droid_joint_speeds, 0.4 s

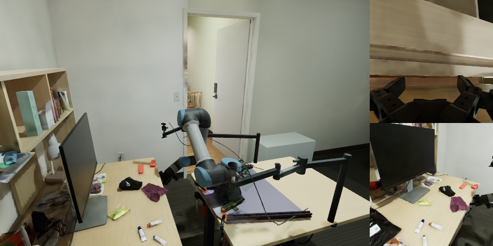R joints -266 -36 114 -136 -29 55, 377 -426 -93, 86 31 -41, -34 94 1, 85. Camera 556 931 813, -27 -91 -30, -96 29 0

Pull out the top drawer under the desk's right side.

[-0.08, -0.03, 0.04, 0.12, -0.05, -0.14, 0.00]
